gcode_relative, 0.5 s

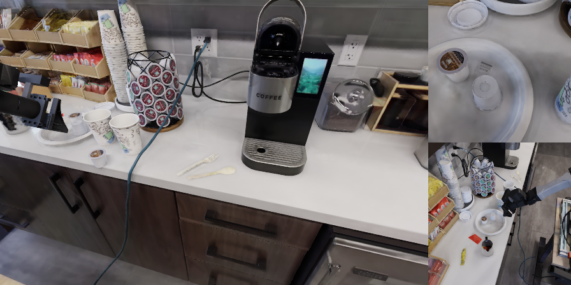R 479 105 75, 75 1 -66, 1 -100 0, 56. Camera 70 -580 453, 77 24 -59, 30 -95 0

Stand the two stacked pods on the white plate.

G91 G1 X-43.3 Y-51.6 Z-0.3 A-0.4 B1.7 C-4.1 S55.5
